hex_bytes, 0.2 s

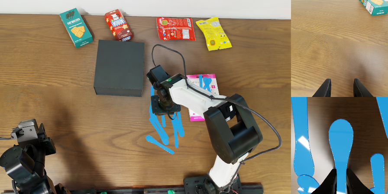R 130 911 277, 0 100 0, 99 0 10, 11. L -287 784 173, -20 47 86, 97 -1 23, 25. Camera 924, 6 94 34, 100 -7 0

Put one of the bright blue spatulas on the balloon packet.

82E7E770080D810801FFF8048007FE800800800B82
